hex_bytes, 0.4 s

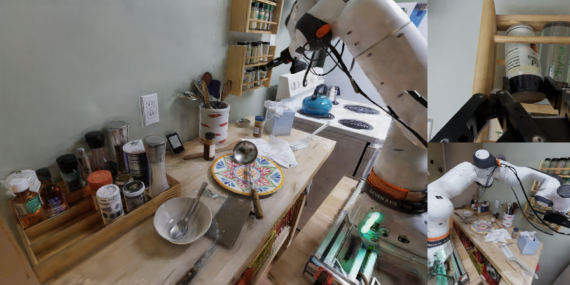R 309 150 1233, -56 56 61, -69 8 -72, 46. Camera 459, 2 46 89, 100 -5 0

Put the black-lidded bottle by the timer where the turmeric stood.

7FE80A8047FA80B7FFECF
